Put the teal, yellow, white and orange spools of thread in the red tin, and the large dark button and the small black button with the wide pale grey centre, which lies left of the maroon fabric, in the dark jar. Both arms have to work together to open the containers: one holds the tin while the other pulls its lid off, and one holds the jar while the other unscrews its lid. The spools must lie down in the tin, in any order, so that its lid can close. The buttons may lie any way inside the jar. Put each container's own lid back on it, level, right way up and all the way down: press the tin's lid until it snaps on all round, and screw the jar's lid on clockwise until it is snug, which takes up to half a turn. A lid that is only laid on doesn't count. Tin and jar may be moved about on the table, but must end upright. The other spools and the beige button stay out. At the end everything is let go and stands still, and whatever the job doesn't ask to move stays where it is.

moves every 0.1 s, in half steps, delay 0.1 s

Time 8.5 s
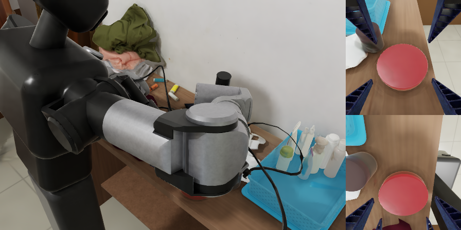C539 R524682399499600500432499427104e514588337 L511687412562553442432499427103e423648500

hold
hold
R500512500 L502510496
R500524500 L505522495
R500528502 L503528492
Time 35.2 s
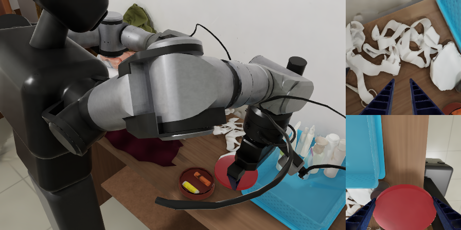C539 R546658379499600499432499427095e502562341 L537677462546588513550486414028e451612486

L474522620493418507500e498518500
L462524618495418505500e498518500
L451526611497420506500e496516502
L442526602499422506500e498516500
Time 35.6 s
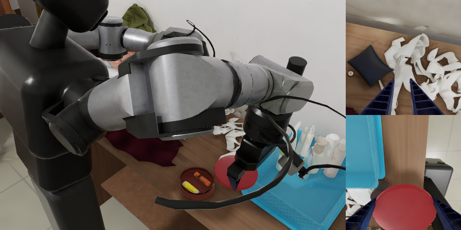C539 R546658379499600499432499427095e502562341 L530681488528590534591487460028e450615487

L437524591502424504500e498516500
L432524581504430504500e498514500
L429522570504436504500e498514500
L433518559505442505500e498512500
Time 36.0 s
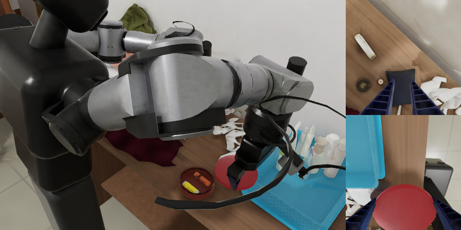C539 R546658379499600499432499427095e502562341 L516685506505589545599489511028e450618487

L436516549505448505500e498510498
L443514538505456505500e498508498
L455512527504466504500e498508498
L466508518504476502500e500506498
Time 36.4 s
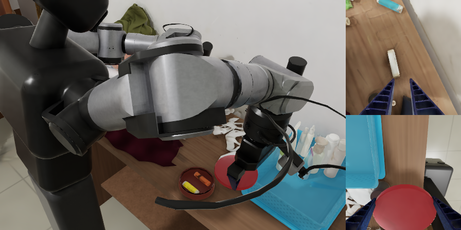C539 R546658379499600499432499427095e502562341 L505687515487587548590490542028e449619487

L479508508502486502500e498504500
L492506503e500502498
hold
hold
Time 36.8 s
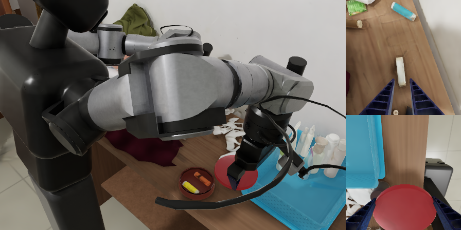C539 R546658379499600499432499427095e502562341 L502688516483586548587491548028e449620487

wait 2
L497510506
L495518511
L488526517
L491518511
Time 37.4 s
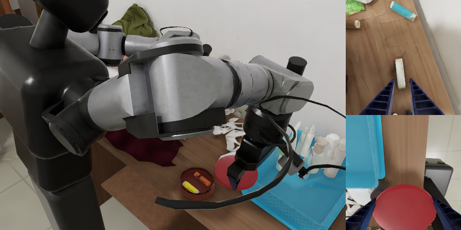C539 R546658379499600499432499427095e502562341 L501690518483586548587490548028e449621487

L495520505
L498526502e500496502
L494524501e500492504
L497506512
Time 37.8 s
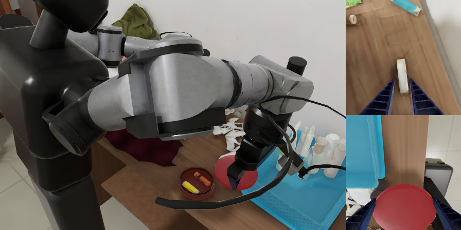C539 R546658379499600499432499427095e502562341 L501695518483587547587491548028e448622488

L500506504
L500506500500500500472
L498504500500500500472
L498502500500500500487
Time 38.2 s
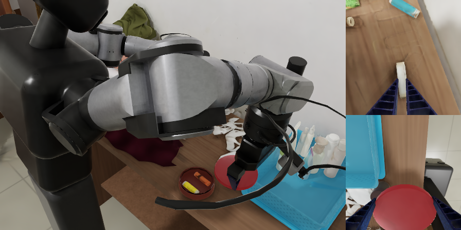C539 R546658379499600499432499427095e502562341 L501695518483586548587490548014e448622488

L498502502500500500487
L496504502500500500487
L498468498
L501428494
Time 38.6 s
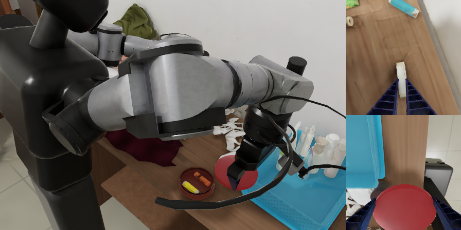C539 R546658379499600499432499427095e502562341 L500694518483586548587491548014e448619489

L514408485
L517412478e513438495
L512448485e511456493
L505478507
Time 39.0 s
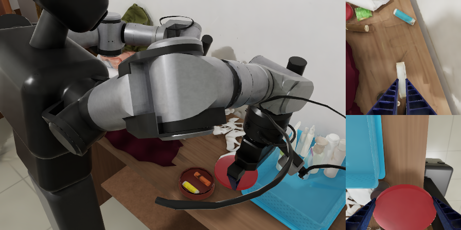C539 R546658379499600499432499427095e502562341 L502679515483587547587491548014e449613490

hold
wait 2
L502502500e502500496
L507504495498506502490e503500494
L516504486496516502490e502500496
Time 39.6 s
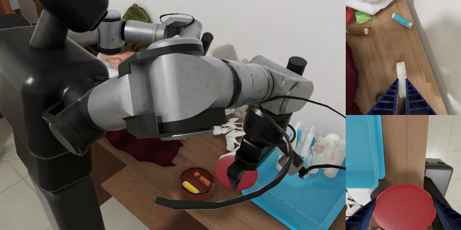C539 R546658379499600499432499427095e502562341 L502678515484586548588491546014e449611490

L525504479494524501490e500498498
L530506469492532501490e500498498
L534508464492538501490e500500498
L539510458492544501490e502500496
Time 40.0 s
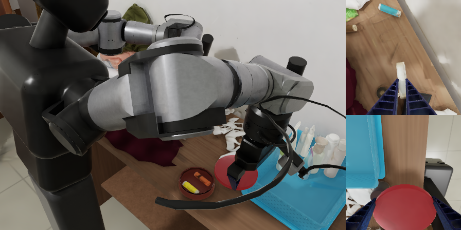C539 R546658379499600499432499427095e502562341 L508680510493589546597495525014e450611489

L542512451492548503490e503500494
L543512441490554503490e503500492
L544512433490558501490e502500496
L543512426492562501490e502500496
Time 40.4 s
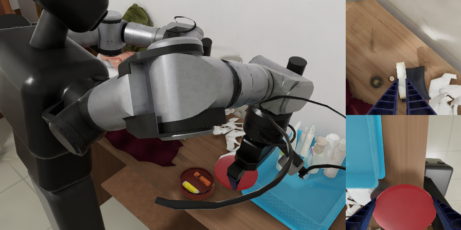C539 R546658379499600499432499427095e502562341 L517683498508592539599497486014e450611489

L541512420494566501490e503500494
L538510412494570501490e503500494
L533508405494572499490e503500494
L530508401494572499490e503500494
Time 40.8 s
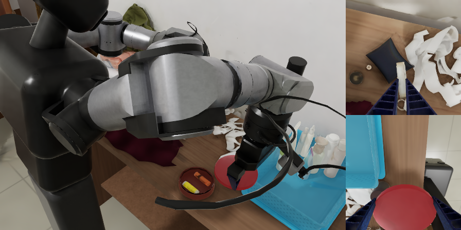C539 R546658379499600499432499427095e502562341 L525685480524593526579496439014e450612488

L524508398494572497490e503500492
L518506395496572496490e503500494
L510504392498574496490e503500494
L505502390497574494490e503498492
